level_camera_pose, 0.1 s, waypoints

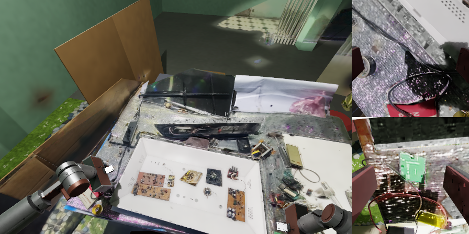R 448 837 131, 0 100 0, 31 0 95, 61. L -330 820 379, 16 92 35, 53 22 -82, 84. Base. Camera 922, 0 72 70, 100 0 0
R612709283500600500531500595061 L418705345516592535553522418084 B500500500

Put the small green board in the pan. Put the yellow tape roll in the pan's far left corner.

L414708326509598516523514404084
